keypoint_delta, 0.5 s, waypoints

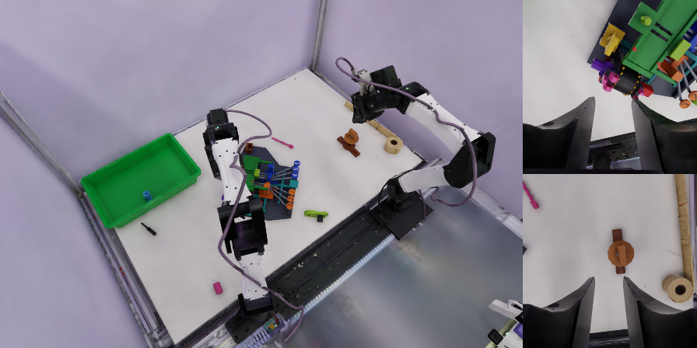R 337 846 805, -31 76 58, 88 -1 48, 32. L -109 862 576, -9 94 32, 94 -2 33, 44. Camera 1055, 0 83 55, 100 0 0

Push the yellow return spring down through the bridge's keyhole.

R500500500504500502496500498 L520529560426493519503509433
